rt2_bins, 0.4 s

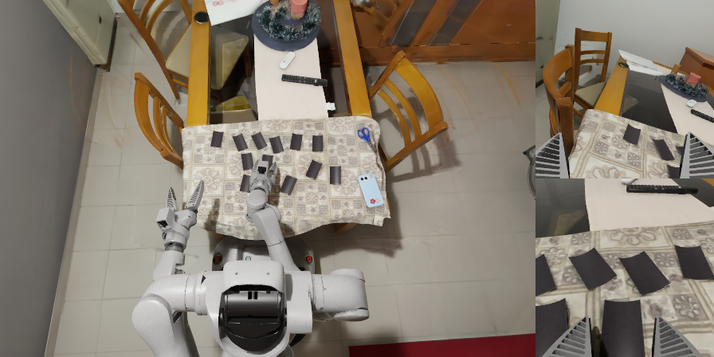R 524 -18 30, 75 -10 -65, -13 -99 1, 65. L 355 272 234, 94 1 -34, 12 -94 32, 119. Camera 23 -36 1333, 31 1 -95, 0 -100 -1

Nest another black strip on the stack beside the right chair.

0 134 127 117 127 129 128 175 128 128 128 128 128 128 3
